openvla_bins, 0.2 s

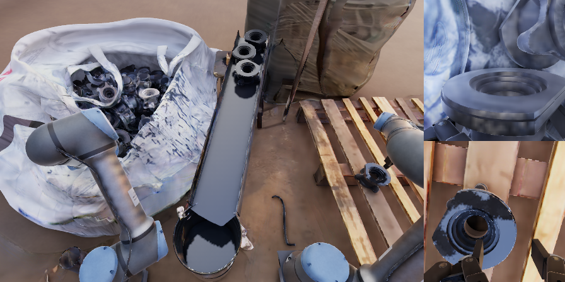R 839 116 1015, -1 65 76, 98 -14 13, 54. L -458 188 1261, 28 75 60, 63 32 -70, 88. Camera 1148, -2 -63 -78

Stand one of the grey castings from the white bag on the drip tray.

128 128 128 128 128 128 157 128 129 129 128 128 128 255
